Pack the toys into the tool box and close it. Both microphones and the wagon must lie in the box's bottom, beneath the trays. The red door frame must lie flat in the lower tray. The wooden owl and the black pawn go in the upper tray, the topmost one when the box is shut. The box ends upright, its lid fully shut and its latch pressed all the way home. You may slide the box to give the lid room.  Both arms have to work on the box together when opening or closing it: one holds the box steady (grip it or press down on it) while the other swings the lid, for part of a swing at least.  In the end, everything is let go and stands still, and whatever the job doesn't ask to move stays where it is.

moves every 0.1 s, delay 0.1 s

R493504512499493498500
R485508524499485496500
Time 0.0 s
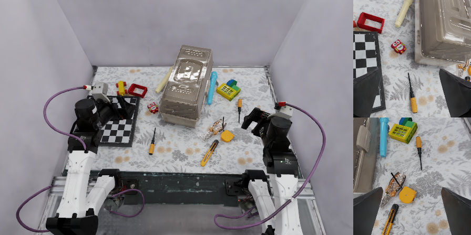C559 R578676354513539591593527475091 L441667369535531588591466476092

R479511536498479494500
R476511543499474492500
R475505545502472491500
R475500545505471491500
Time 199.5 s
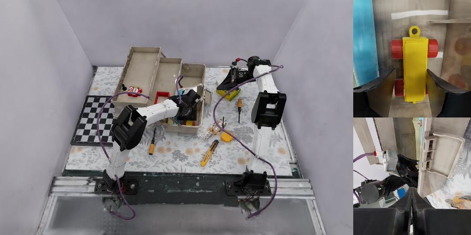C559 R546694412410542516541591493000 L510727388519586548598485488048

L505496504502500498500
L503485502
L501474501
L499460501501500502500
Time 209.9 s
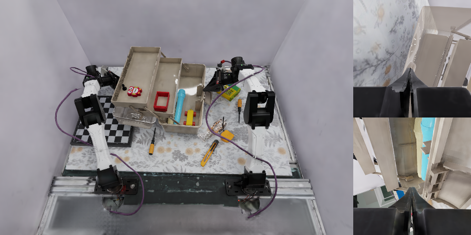C559 R529702415410541513541591494000 L421722452572539557530408525000

R500512501 L500510500500502501500
R501512501500500499500 L499520499500504502500
R502514501500501498500 L503526499499504502500
R502516501500501497500 L509532497497505501500
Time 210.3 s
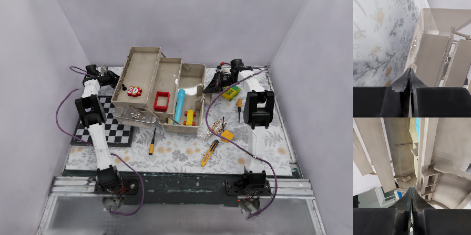C559 R529705415410542512541591493000 L420724454572539557533408522000

R503520501499501495500 L516527496497504500500
R504523502499501493500 L520517498499503500500
R505522502499501493500 L519508499
R506526502499502492500 L519506499
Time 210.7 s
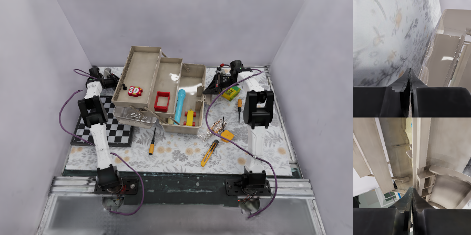C559 R530708415411543512542590492000 L424731453574541553533409524000

R506527501499502491500 L515500500
R507530501498502491500 L511497501
R507531501498502490500 L509493501
R508531501498502490500 L509488502
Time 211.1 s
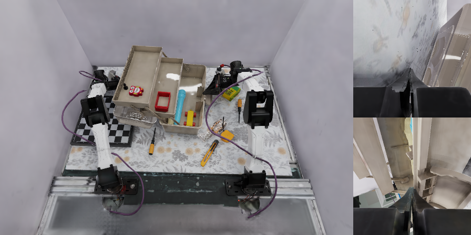C559 R530708415410542512542591492000 L427735452574541553534409524000

R507531501498502490500 L511488501
R507531501498502490500 L513488501
R507531501498502490500 L515488501
R507531501498502490500 L512488500
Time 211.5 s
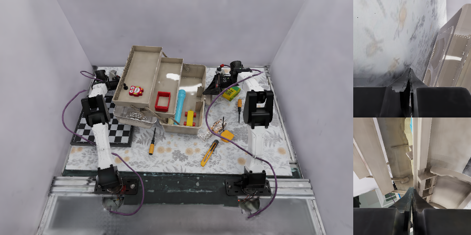C559 R530708415410542512542591492000 L429735453574541553534409523000

R507531501498502490500 L509488500
R507531501498502490500 L506488500
R507531501498502490500 L504488499
R507531501498502490500 L503488499
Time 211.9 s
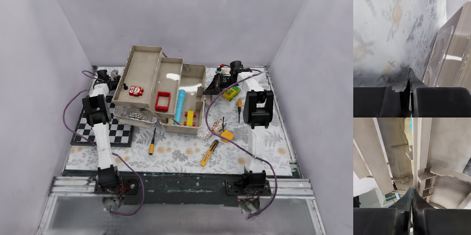C559 R530708415410542512542591492000 L431735453574541553534409524000

R507531501498502490500 L503488499
R507531501498502490500 L503488500
R508531501498502490500 L502488502
R508531501498502490500 L501490502
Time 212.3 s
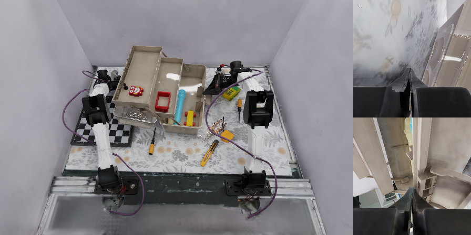C559 R530708415410542512542591492000 L431734452574542553534409526000

R507531501498502490500 L501491502
R507531501498502490500 L502491501
R507531501498502490500 L502491501
R508531501498502490500 L502491501
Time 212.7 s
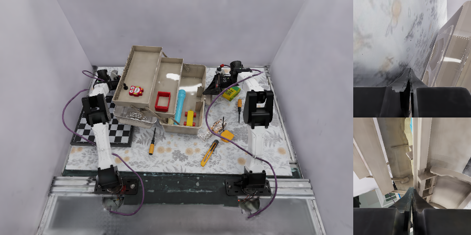C559 R530708415410542512542591492000 L431734452573543553534410526000

R507531501498502490500 L503484501503502497500
R507531501498502490500 L504476501504502496500
R507531501498502490500 L505469501506503495500
R507531501498502490500 L506462500507504494500
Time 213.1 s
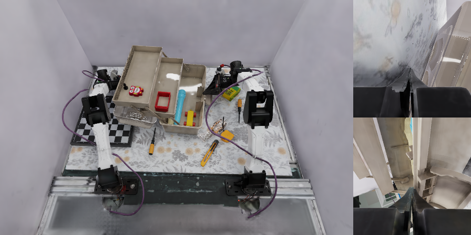C559 R530708415410542512542591492000 L430733452573542554534409526000

R507531501498502490500 L508456500508505494500
R507531501498502490500 L510452499508506493500
R507531501498502490500 L512450498508507492500
R507531501498502490500 L513449496507507491500
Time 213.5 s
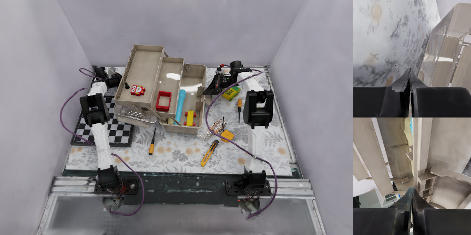C559 R530708415410542512542591492000 L429725454572539557533408522000

R507531501498502490500 L514448494506508491500
R508531501498502490500 L514447493506509491500
R508531501498502490500 L515446492506509490500
R507530501498502490500 L517444491505509489500
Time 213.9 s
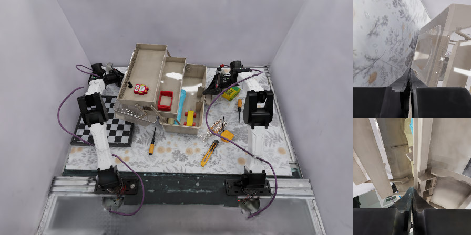C559 R530708415410542512542590492000 L428718454572536559531407520000

R507530500498502490500 L518439490505509488500
R507531500498502490500 L520436489506510488500
R507530501498502490500 L522435489507510488500
R507531500498502490500 L524438489507509488500
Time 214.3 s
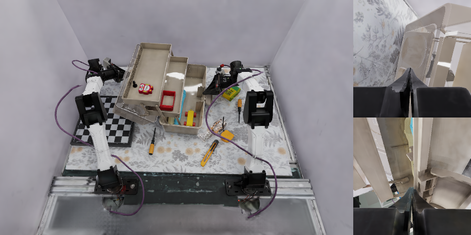C559 R530708415410542512542591492000 L430702454575528559524404516000

R508531500498502490500 L528442489507508488500
R508531500498502490500 L530445489507507487500
R508531500498502490500 L534448490507508487500
R507530500498502490500 L537451490507508488500
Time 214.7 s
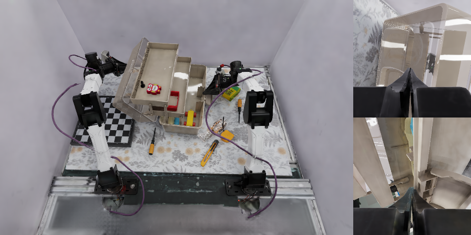C559 R530708415410542512541591492000 L434688453576520562516402511000

R507531500498502490500 L538456490506508489500
R507530500498502490500 L537463491505506490500
R507530500498502490500 L535471492504506492500
R507530500498502490500 L532478495503504493500
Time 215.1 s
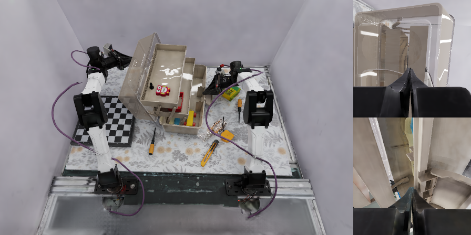C559 R530708415410542512541591492000 L445672450580507559507400503000

R508531500498502490500 L510494489502499494514
R508531500498502490500 L489508482500494494512
R507530500498502490500 L481515485499492496511
R507530500498502489500 L478518484501490497527
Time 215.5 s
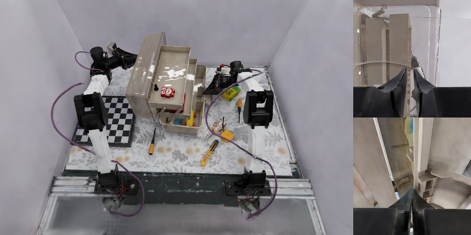C559 R530708415410542512541591492000 L448670442581503558501400503013

R507530500498502489500 L476522482502487498527
R508530500498502489500 L477529477501486497520
R508531500498502490500 L479519487502487498500
R508530500498502490500 L482514493504488499531
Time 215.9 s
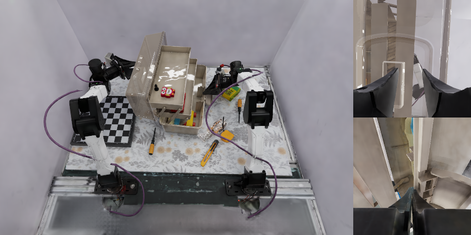C559 R530708415410542512541591492000 L446674431578500563498400502044

R508530500498502490500 L484516496503488500531
R507531500498502489500 L484524494500488499522
R507530500498502489500 L484524496499489499500
R507531500498502489500 L485521500499490499500
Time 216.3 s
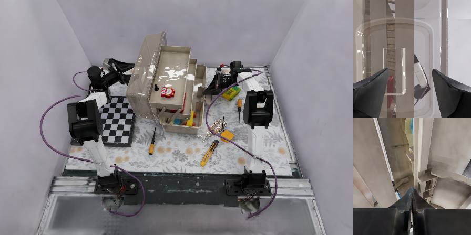C559 R530708415410542512541591492000 L445675426575498566497400500070

R508530500498502490500 L485520502499490499500
R508530500498502490500 L486520503498490500500
R508531500498502489500 L486520503498491500500
R507531500498502489500 L485520504498491500500
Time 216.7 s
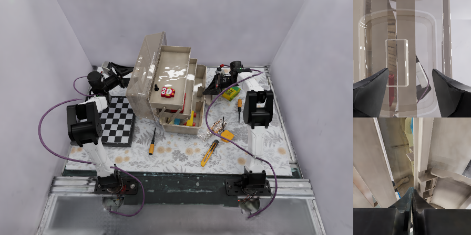C559 R530708415410542512541591492000 L445676423574497568497400499070

R507530500498502489500 L485521505498491499500
R508530500498502490500 L485522507497491499500
R508531501498502490500 L484520510497491499500
R508530500498502490500 L484518512497492500500
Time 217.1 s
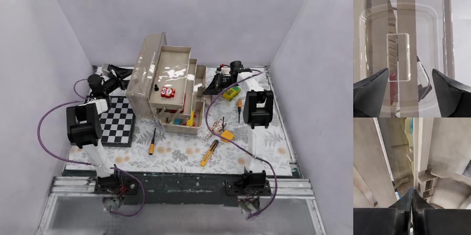C559 R530708415410542512541591492000 L445677421573496568496400498070

R507531500498502489500 L484517512497492500500
R507530500498502489500 L485518512496492500500
R508530500498502490500 L485519512496492500500
R508530500498502490500 L487519511496493500500
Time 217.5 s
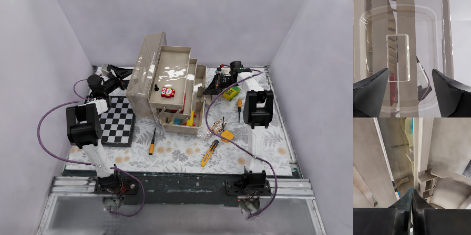C559 R530708415410542512541591492000 L444676422571495571496400497070

R508530500498502489500 L491518508496496500500
R507531500498502489500 L496517506497498500500
R507530500498502490500 L499515504497500500500
R508530500498502489500 L501511502
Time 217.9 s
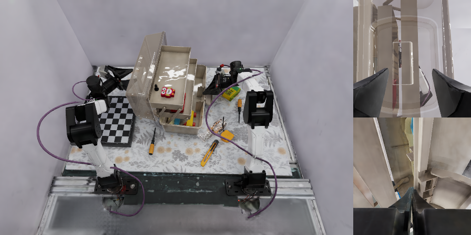C559 R530708415410542512541591492000 L441680424567497574496400500070

R508530500498502489500 L501504500
R508530500498502489500
R508530500498502490500 L501499499
R508531500498502490500
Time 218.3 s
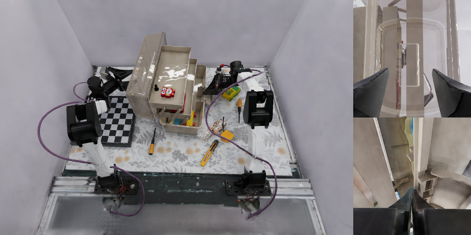C559 R530708415410542512541591492000 L441681424567498574496400500070

R508531500498502489500
R507531500498502489500 L507500499
R507530500498502489500 L512500498500500498500
R508530500498502490500 L514501498
R508530500498502490500 L515500498
R508531500498502489500 L515496499
R507530500498502489500 L513495499
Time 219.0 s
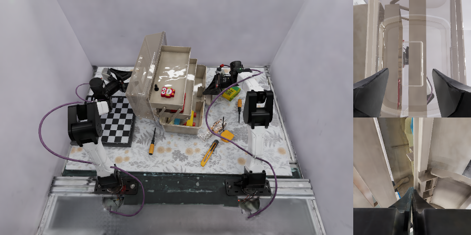C559 R529708415410542512541591492000 L444683424568498574496400501070

R507530500498502490500 L510494499
R508530500498502490500 L510494499
R508530500498502489500 L511492499
R508530500498502489500 L512492498
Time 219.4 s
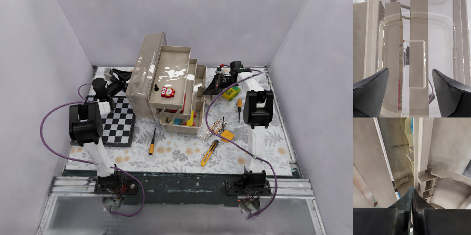C559 R529708415410542512541591492000 L446684424567498574496400502070

R507530500498502489500 L510491498
R508531500498502490500 L507490498
R508530500498502490500 L504489499
R508530500498502489500 L503489498
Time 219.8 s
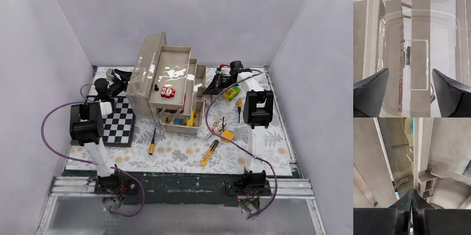C559 R529708415410542512541591492000 L448684424567499574496400502070

R507531500498502489500 L503489498
R507531500498502489500 L503489498
R508530500498502490500 L503490498
R508530500498502490500 L502491498
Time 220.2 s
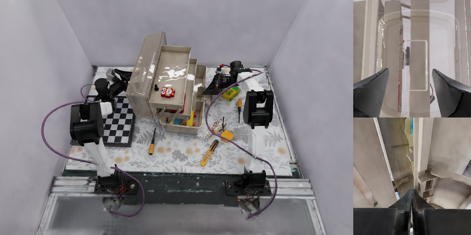C559 R529708415410542512541591492000 L449683424567498574495400502070

R508530500498502489500 L501492498
R507530500498502489500 L500495499
R507530500498502489500
R508530500498502490500 L500502500
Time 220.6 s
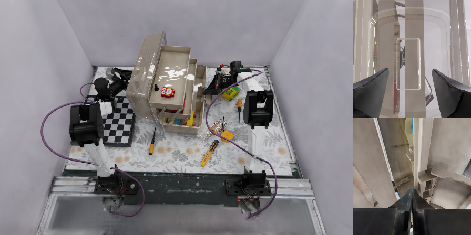C559 R529708415410542512541591492000 L449681423567496574494400500070

R508530501498502489500 L500503501
R508530500498502489500 L500503501
R508530500498502489500 L500502501
R508530500498502489500 L500502500
R508530500498502490500 L500502501
R508530500498502490500 L500502500
R508530500498502489500 L500502500
R507530500498502489500 L500502500
R507531500498502490500 L500502501
R508530500498502490500 L500502501
R508530500498502489500 L500502500
R508530500498502489500 L500502500
R507531500498502489500 L500502500
R508530500498502489500 L500502500499500499460
R508530500498502489500 L500502500499500499460
R508530500498502489500 L500502500499500499460
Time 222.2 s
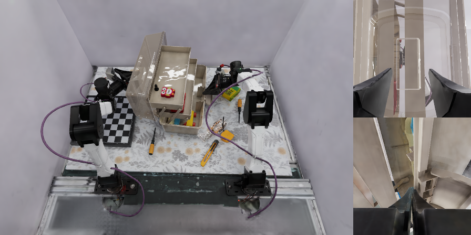C559 R529708415410542512541591492000 L449681423567497574495400501037

R508530500497502489500 L499499501500500499464
R508530500497502490500 L499499501500500499464
R508530500498502489500 L499499501500500499464
R508530500498502489500
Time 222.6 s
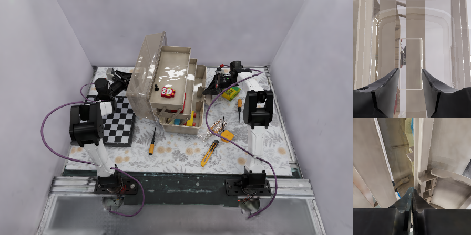C559 R529708415410542512541591492000 L449682423567497574494400501037

R507530500498502489500
R508530500497502489500
R508530500497502489500
R508530500497502489500
R508530500498502489500
R508530500498502489500
R508530500497502489500
R508530500497502489500
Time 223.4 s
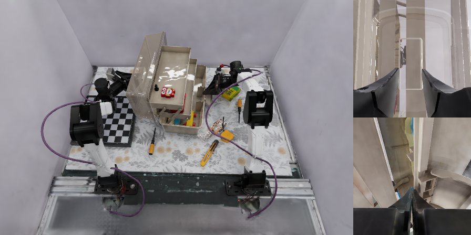C559 R529708415410542512541591492000 L449682423567497574494400501037

R508530500497502489500 L508492500501500508490
R508530500497502489500 L516486499502500515490
R508530500498502489500 L523480498503499522490
R508530500498502489500 L529477497504499527490
R508530500497502489500 L531477497504499529490
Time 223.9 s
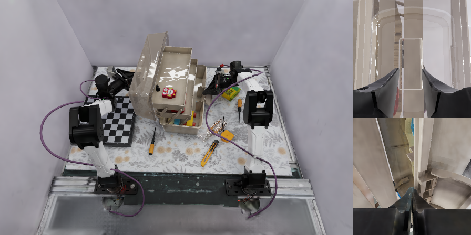C559 R529708415410542512541591492000 L452678423568504574506400499037

R508530500497502489500 L533478497504499529490
R508530500497502490500 L533479497505499529490
R508530500497502490500 L532481495505498528490
R507530499497502490500 L531483494505498527490
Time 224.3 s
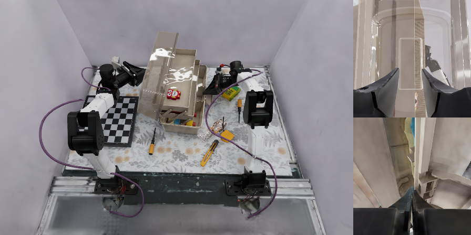C559 R529708415410542513542591492000 L461673423565517574530405495037

R507529499497501490500 L530484494505498527490
R507529499497501490500 L530485494505499526490
R507529499497502490500 L530486495505499525490
R507529499497502490500 L528487495506498523490
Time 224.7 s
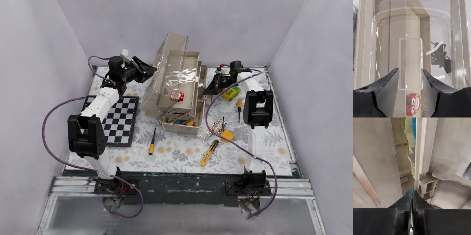C559 R529708416410542513542591493000 L470670422559529575552415492037

R507529499497502490500 L527488495506498522490
R507529499497502490500 L525489496506498521490
R507529499497502490500 L525489497505498521490
R508529499497502490500 L524490498505499520490
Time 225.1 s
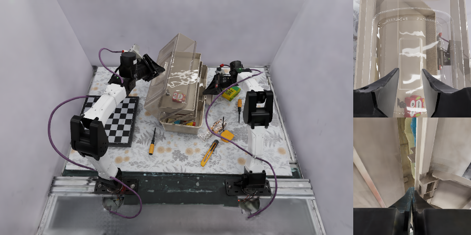C559 R529708416410542513542591493000 L478669420551538577569428489037

R508529499497502490500 L523490498505498520490
R508529499497502490500 L521491499505498518490
R507529498497502490500 L521491500505498518490
R507529498497502490500 L519492500505498517490
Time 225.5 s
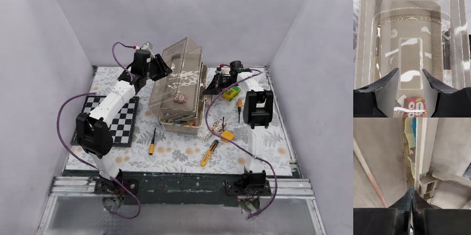C559 R529708416410542513542591493000 L487670419542546578583446487037

R507529498497502490500 L519492501506497516490
R507529499497502490500 L517492501506497515490
R507529499497502490500 L517493501506497515490
R506514498498501495500 L516493502506497514490
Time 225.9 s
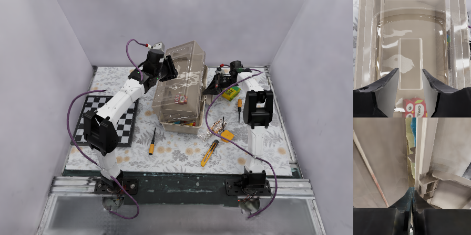C559 R529708416410542513542591493000 L493672418535550579590459486037

R505498498500500501500 L514493503506497513490
R504492498501499503500 L510491503505497510490
R515486496502499505500 L509491503505497509490
R528480495502499508500 L510492504506497510490
